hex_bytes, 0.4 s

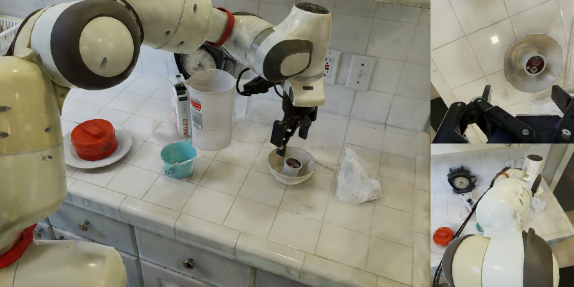R 189 629 779, 0 100 0, 69 0 72, 89. Camera 771, 0 62 78, 100 0 0

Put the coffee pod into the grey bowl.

800800800800800800002
